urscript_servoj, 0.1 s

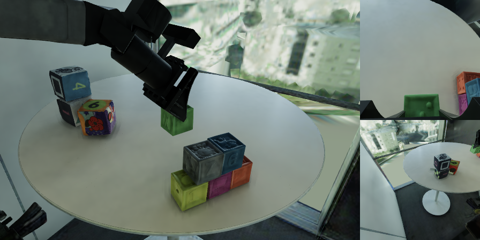R joints -13 122 111 -32 6 6, 543 -137 124, 69 -27 -68, -36 -93 0, 45. Camera 149 -409 374, 73 48 -49, 56 -83 2
servoj([-0.2210, 2.1303, 1.9389, -0.5594, 0.1106, 0.1017])
rq_move(99)

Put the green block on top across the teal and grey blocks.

servoj([-0.3611, 2.0903, 2.0944, -0.7561, 0.0641, 0.0602])
rq_move(139)
